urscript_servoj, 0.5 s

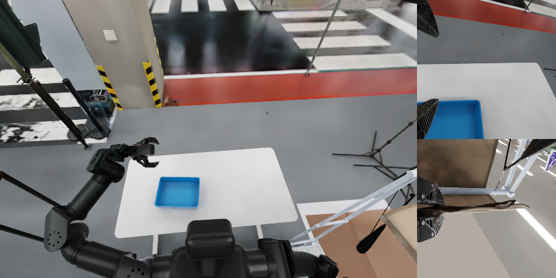R joints -8 -49 -137 -116 1 -55 91, -57 -584 732, 65 -50 57, -12 68 73, 9. L joints -108 72 -82 -109 30 27 -64, 534 236 457, 43 -49 -76, -87 1 -50, 92. Camera -47 1 1298, 62 -3 -78, -5 -100 -1
servoj([-0.1335, -0.8597, -2.3980, -2.0327, 0.0192, -0.9555, 1.5906]) # right
rq_move(230) # right
servoj([-1.8785, 1.2525, -1.4259, -1.8940, 0.5185, 0.4666, -1.1191]) # left
rq_move(6) # left

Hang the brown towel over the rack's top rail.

servoj([-0.1108, -0.7542, -2.4051, -1.9314, 0.0219, -1.1537, 1.4584]) # right
rq_move(255) # right
